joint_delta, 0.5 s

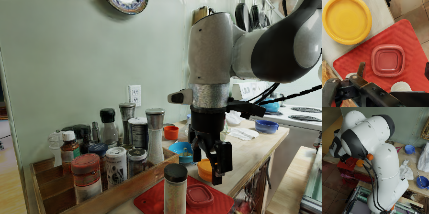R joints 61 12 0 -133 -1 143 -2, 247 447 72, -2 -4 -100, -89 46 0, 88. Camera 63 758 303, 74 -65 -19, -66 -75 1

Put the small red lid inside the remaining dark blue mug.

R495492503500500518497499
